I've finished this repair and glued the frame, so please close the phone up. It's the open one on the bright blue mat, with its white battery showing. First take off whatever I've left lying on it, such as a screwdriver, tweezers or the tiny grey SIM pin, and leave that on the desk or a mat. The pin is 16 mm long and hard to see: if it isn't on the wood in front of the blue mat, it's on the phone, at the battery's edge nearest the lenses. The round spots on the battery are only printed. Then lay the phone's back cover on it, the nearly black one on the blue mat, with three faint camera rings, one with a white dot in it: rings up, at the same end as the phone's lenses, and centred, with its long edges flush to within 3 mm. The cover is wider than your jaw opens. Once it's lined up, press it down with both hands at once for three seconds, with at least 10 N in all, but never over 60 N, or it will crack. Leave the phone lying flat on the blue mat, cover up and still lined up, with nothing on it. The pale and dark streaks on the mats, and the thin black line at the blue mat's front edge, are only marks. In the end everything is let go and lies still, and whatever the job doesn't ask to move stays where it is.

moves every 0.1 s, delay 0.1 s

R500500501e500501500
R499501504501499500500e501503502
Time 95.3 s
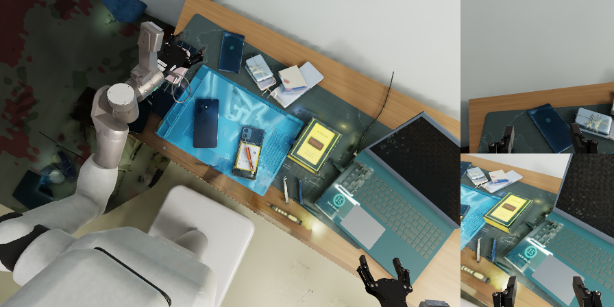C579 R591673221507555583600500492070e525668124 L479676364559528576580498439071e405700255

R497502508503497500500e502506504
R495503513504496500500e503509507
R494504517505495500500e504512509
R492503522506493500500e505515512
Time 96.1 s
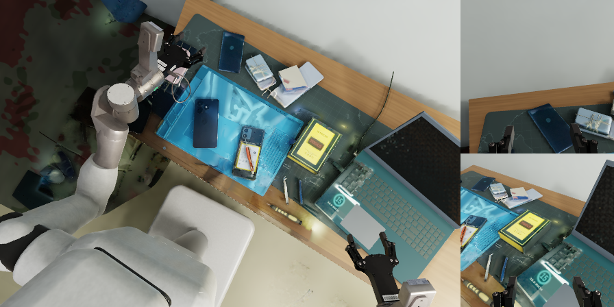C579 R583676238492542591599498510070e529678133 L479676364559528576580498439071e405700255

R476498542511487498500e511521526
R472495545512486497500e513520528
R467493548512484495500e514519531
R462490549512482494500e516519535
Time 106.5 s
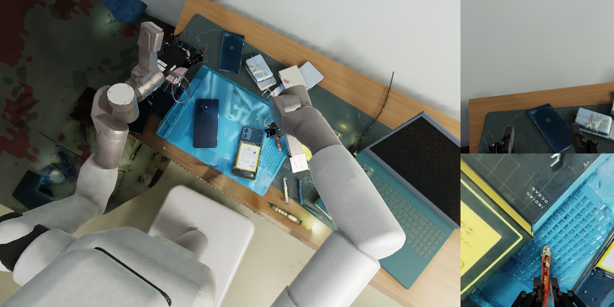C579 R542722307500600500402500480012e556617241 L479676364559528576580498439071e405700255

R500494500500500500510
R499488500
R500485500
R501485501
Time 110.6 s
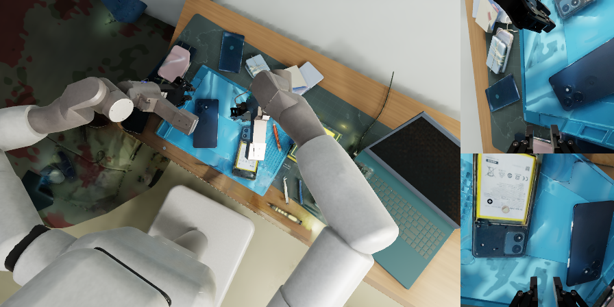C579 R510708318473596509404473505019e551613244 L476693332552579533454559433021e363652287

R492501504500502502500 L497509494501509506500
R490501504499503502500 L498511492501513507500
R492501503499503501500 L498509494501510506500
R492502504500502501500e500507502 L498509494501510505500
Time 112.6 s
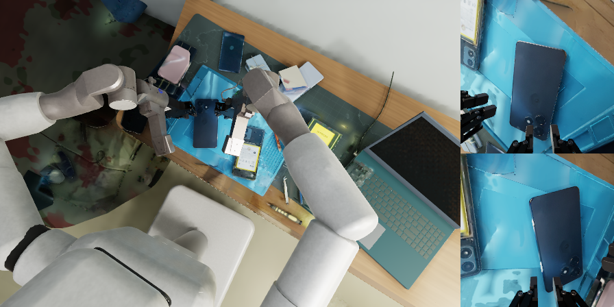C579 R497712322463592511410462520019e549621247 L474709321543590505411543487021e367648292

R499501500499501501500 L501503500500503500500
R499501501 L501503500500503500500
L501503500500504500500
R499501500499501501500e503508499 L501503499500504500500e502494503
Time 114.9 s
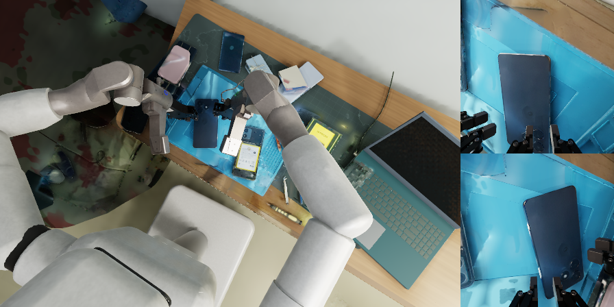C579 R495716323460591511412459523019e549626247 L474716321540592499409540503021e370648294

R497507500 L501506501
R498506499 L500504501
R499505499 L500504500
R500505499 L500504500
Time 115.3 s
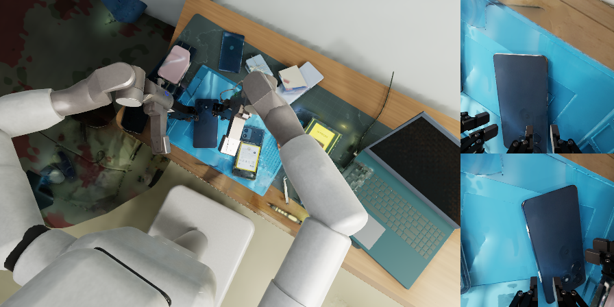C579 R494717323460591511412459524019e548628248 L474718321540592499409540503021e371648294

R499505499e502509499 L501505500
R499505498e502509499 L501504501
R498504498 L500504500
R500504499 L500503500
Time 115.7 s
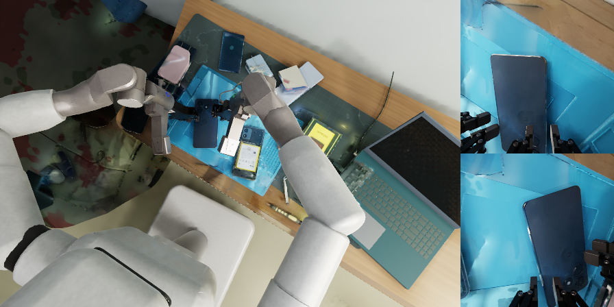C579 R494719323460591510412459523019e548630248 L475719321540592499409540503021e371649294

R500504500 L500504500
R500504500 L501504500
R499504499 L500504500
R498504499 L500503500
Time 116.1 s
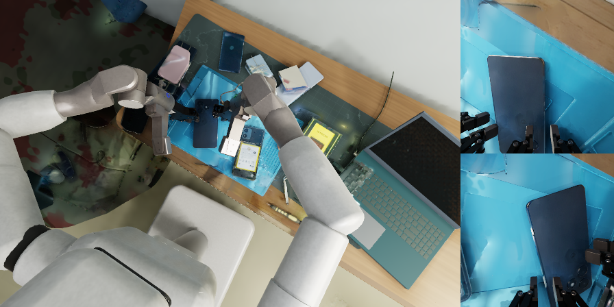C579 R494720323460591510412459524019e548631248 L475721321540592499409540503021e371649294

R498504499 L500503500
R499504499 L501503500
R499504499 L501504500
R499504499 L500504500
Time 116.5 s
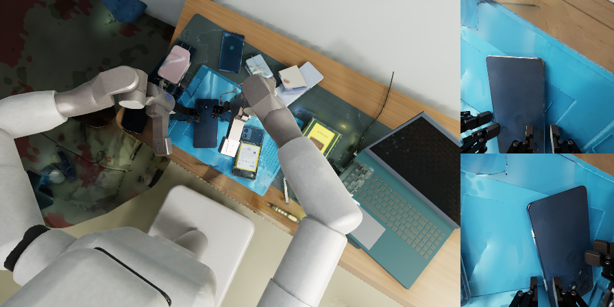C579 R494722323460591510412459524019e548632248 L475721321541591499409541503021e371650294

R499503499e502506499 L499504500
R499503498e502506499 L498504499
R499503498 L498504499
R501503498 L498504499
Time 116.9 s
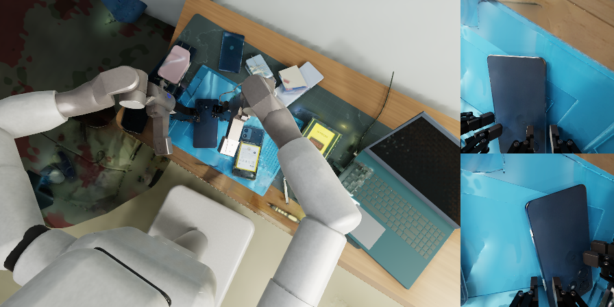C579 R494722324460591511412458524018e548633248 L475721321541591499409541503020e372650295

R501503498 L498504499
R501503498 L498504499
R501502498 L498504499
R500502498 L498504499
R501502498 L498504499
R501502498 L498504499
R500502498 L498504499
R500502498 L498504499
R501502498 L498504499
R498501498 L501502499
R496500498 L503499498
R493499497 L505499498
R490499497 L504499499
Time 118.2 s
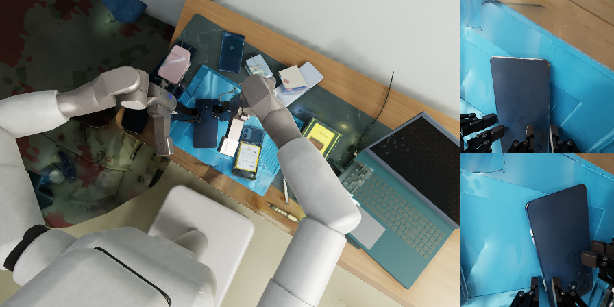C579 R494722323460591511412459524017e548633248 L477721321541591498409541503020e372650295

R489498497 L503498500
R489498498 L503498500
R487497497 L504498500
R486497497 L504497499
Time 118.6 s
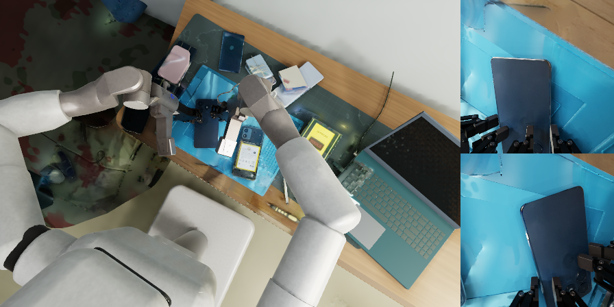C579 R493722323462592511411461524017e547633248 L477721321540592498408540503020e373650295

R486497497 L504497499
R486494497 L504494499
R486490497e501502499 L503491500
R487485497e503500499 L504485500
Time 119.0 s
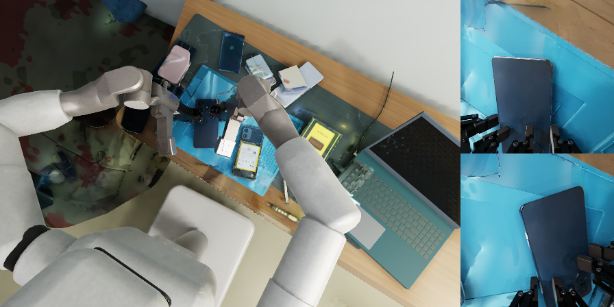C579 R493722323463592511411462524019e547633248 L477721320539592498408539502021e374650296

R487480499500499503500 L504481500
R488484500501499503500 L504486501
R488488501501499503500 L504492501
R488492500501499504500 L504495500e500495501
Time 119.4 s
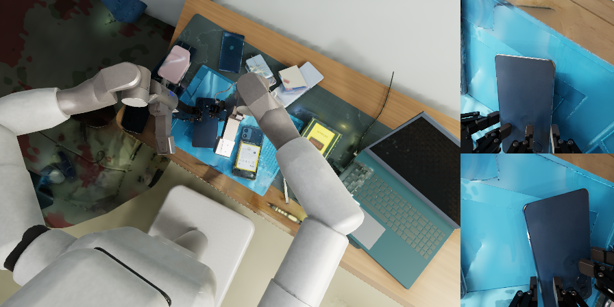C579 R493719322464593510410463524020e548632248 L477717321539592498408539502021e373649296

R488492501501499504500 L504495500
R488492501500499503500 L504495500
R489492501500499503500 L505496499
R489493500501499503500 L505496499
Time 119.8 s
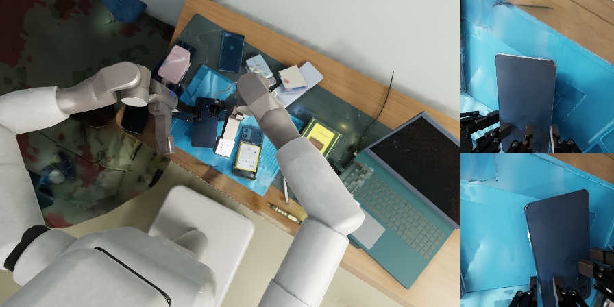C579 R492718322463593510411462524020e548632248 L477717321539592499408539502021e373648296

R490494500501499503500 L505496499
R490494500501499503500 L505496499
R490494501500499503500 L505496499
R490494501500499503500 L505496499
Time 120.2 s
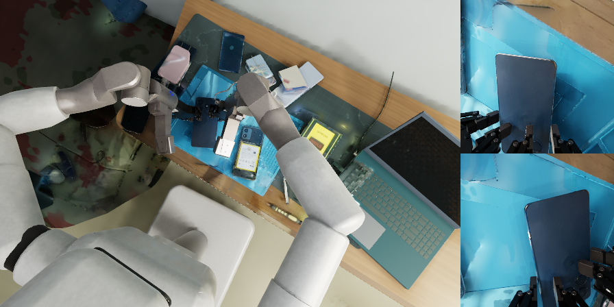C579 R492718322463593510411462524020e548632247 L477717321539592499408539502022e373648296

R490494501 L505497499
R489494500 L504497499
R489495500 L504497499
R490495500 L505497499
R490494500 L505497499
R494494497 L510497495
R499494493501501503500 L515496492
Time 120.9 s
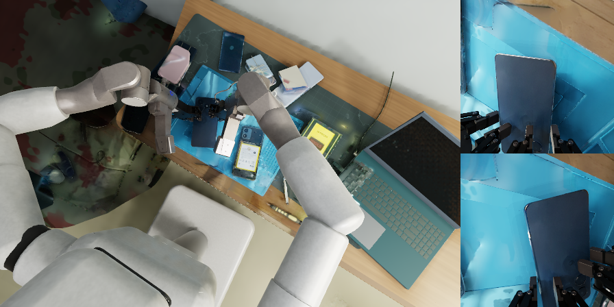C579 R493718322463592510411462524020e549632247 L477717321539592499408539502022e374648296

R502494491 L517496489500502498500
R499494492 L515497490500503499500
R499494493500500503500 L514497491
R500494492 L515497491500502499500
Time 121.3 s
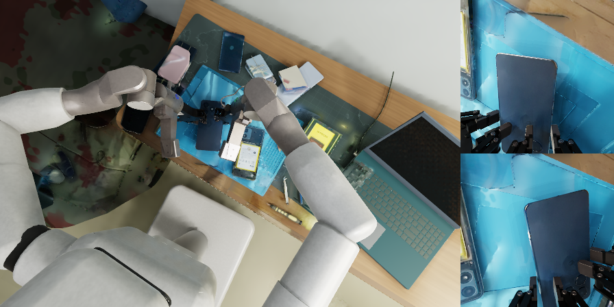C579 R497718319464592511411462526020e554631244 L482717318539592498408539503022e377649298

R501494491500501503500 L516497490
R499494493 L514497491500502499500
R499494492 L514497491e509494506
R500494492501500503500 L515496490500503499500e511493507
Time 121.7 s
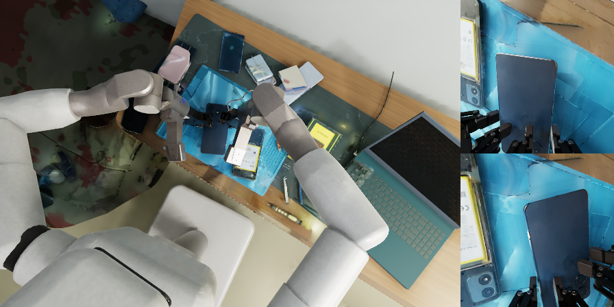C579 R501718316464592511412462527020e558630241 L486717315539592498408539504022e379650299

R503494492501501502500 L517495490501503499500
R502495493 L516496491
R501495493501500502500 L516496491
R501495492501501503500 L516496490500502499500
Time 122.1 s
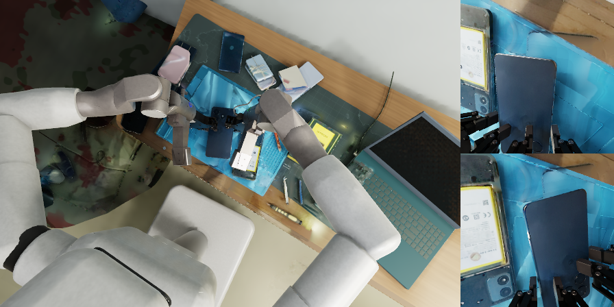C579 R505718313464593512412462529020e562629238 L490717312539592497408539506022e383649301

R502495491500501503500 L516496490500503499500
R500494493500500503500 L514496492
R500494493501500503500 L514496493500502499500e510493506
R501495492501500503500 L515497492e512492506
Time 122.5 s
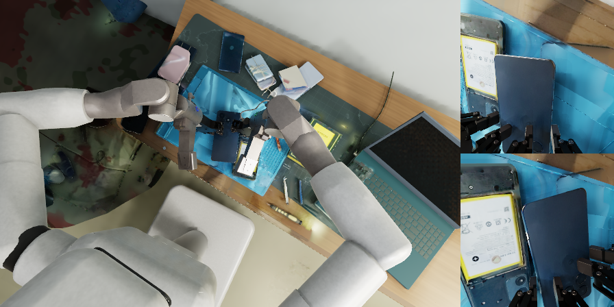C579 R510718310464593513413462530020e566629234 L494717309539592496408539508022e387650302

R503495492 L516496492501502498500
R501495493500501503500 L515496493
R501495493 L515496492
R502495492501501502500 L516496492500502499500
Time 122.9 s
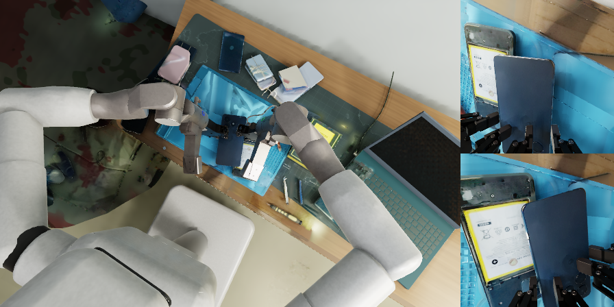C579 R514718306464592513413461532020e569628230 L499717306539592496409539510022e390649303

R503495492 L516497492
R501495493 L514497492
R499495494500500503500 L513497493500502499500e511493504
R498495494 L512497494e511491505
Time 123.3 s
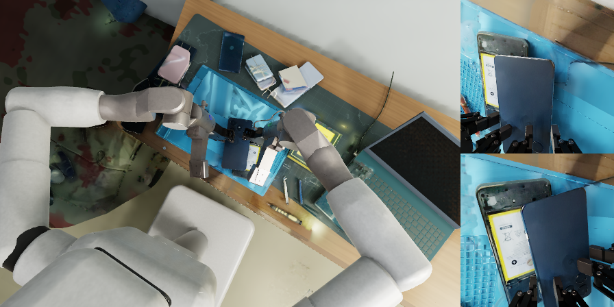C579 R518718303465592514414462534020e572628226 L503717303539592494409539511022e395649304

R498494495 L512496495
R498494495501500502500 L511496495
R497495496e505503492 L511496496500501498500
R497495497e504504493 L510497496
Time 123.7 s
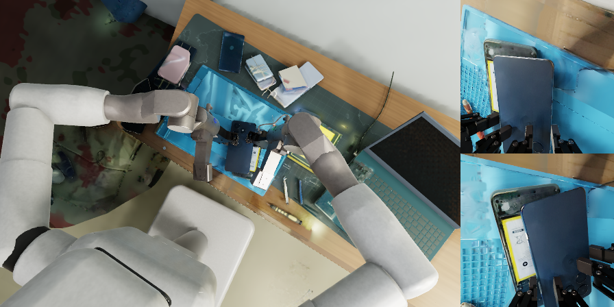C579 R521718301465593514414462535020e574628224 L506717301539592494409539512022e398648305

R495495498501500503500 L509497497
R495495497 L509497497501501499500
R495496498 L509497497e507492503
R495496498 L508497497e507492503
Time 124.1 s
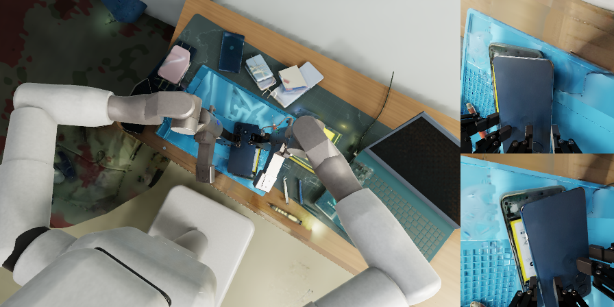C579 R523718300465592515415462535020e575629222 L508717300539592494409539513022e399648306

R494495498 L508497498
R494495498 L508497498
R494495499 L507497498500501498500
R494495499 L507497498
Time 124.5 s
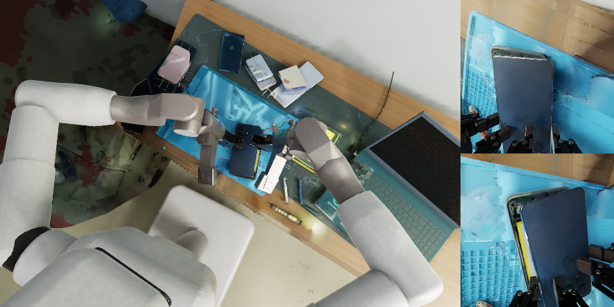C579 R524718299465592515415462535020e576629220 L509717299539592494409539514022e401646306

R494496499501500503500 L507497498
R494496498 L508497498
R494496498 L508497498
R494496499 L507497498e506493502
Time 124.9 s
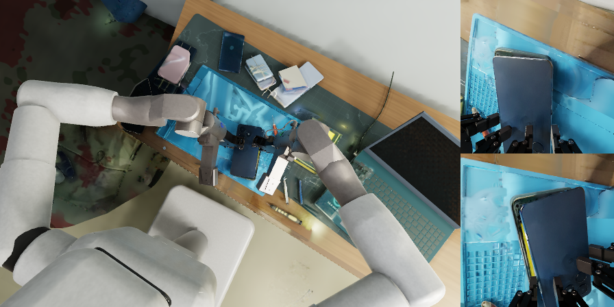C579 R525718298465592516415461536020e577629219 L510717298539592494409539514022e402646306

R493496499 L507497498500501499500e506493502
R493496498 L507497499
R494496498 L507497498
R493496498500500502500 L506497498
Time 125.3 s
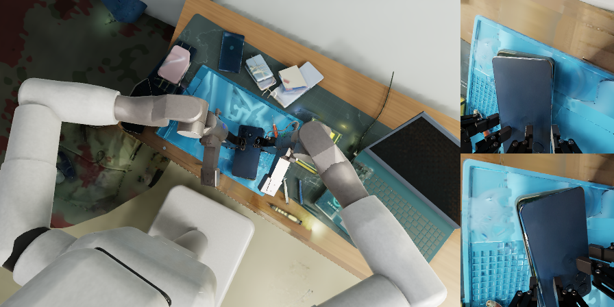C579 R526718297465592516415461536020e577629218 L511717297539592493409539515022e404645307

R492496499 L505497499
R491495500 L505496500
R491495500 L505496500
R491495501501499503500 L505496500
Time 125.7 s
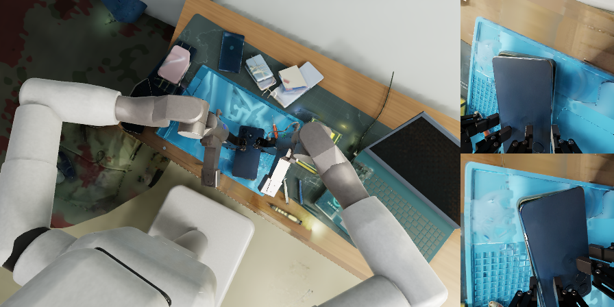C579 R527718297465592516415462537020e578629218 L511718297539592493409539515022e404645307

R491495501501499503500 L504496500
R491495500 L504496500
R491495500 L504496501
R491495501 L504496501
R491495501 L504496501
R491495501 L504496501
R491495501 L504496501
R491495501 L504496501
R491495501 L504496501
R491496501500500502500 L505497501500502499500
R492496501500501502500 L505497501500503499500
R492496501501502502500 L506497502500503498500
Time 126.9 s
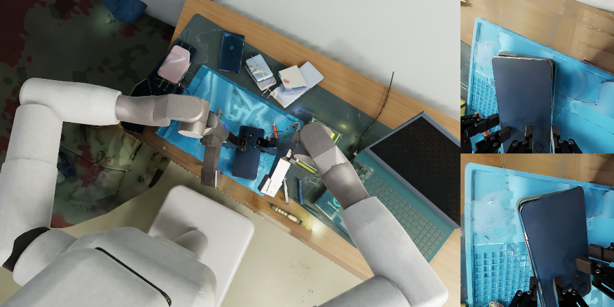C579 R527718297465592516416462538020e578629218 L512718297538592492409539516022e404645307

R492496501501502502500 L506497501501503498500
R492498500 L506499500
R492500500 L506501500
R493501499 L504501499
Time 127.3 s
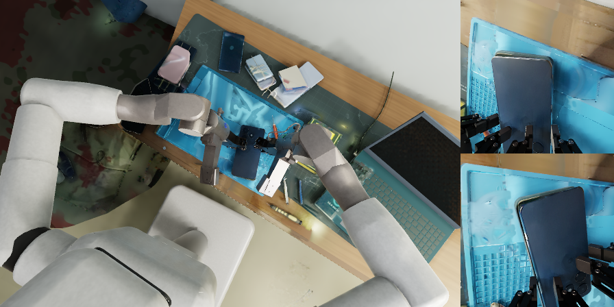C579 R527719297466593517417462540020e578629217 L512719298538592492410539519022e405645307

R494501499501500503500 L502501499
R497500499 L500501500
R498500498 L499501501
R500501498 L498502501
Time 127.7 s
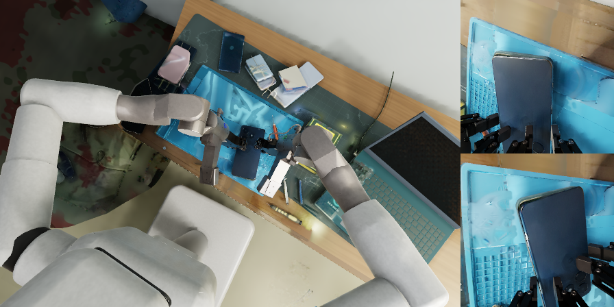C579 R527720297465592518417460540019e578629216 L512719298540591492411540519022e404646307

R501501498 L497502501
R502501499 L496502501
R504500500 L496503501
R505500501 L496503501
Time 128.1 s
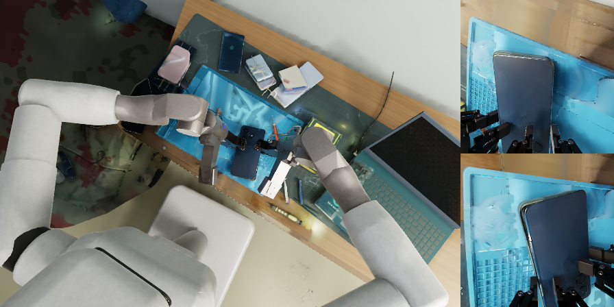C579 R527720296463591517417459539019e578630216 L512719298540591492411541519022e403646306

R505501501 L496503501
R505501501 L496504501
R505502500 L495505500
R505503500 L495505500
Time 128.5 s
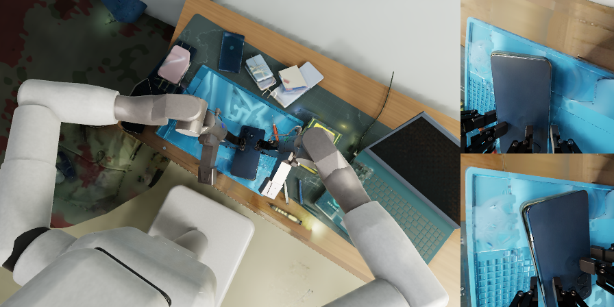C579 R527720296463591518418459539018e579630216 L511720298540591492411541519021e402646306

R505503499 L495504500
R505504498 L496504501
R506505498 L496504501
R506506497 L495505501
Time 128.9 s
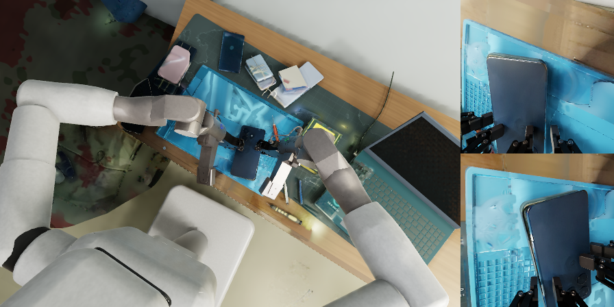C579 R527720296462591518418458539018e579630215 L510721298541591492411541519021e402646306

R506506497 L494506501
R507507497 L494506500
R507507497 L494506500
R506507497 L494506500
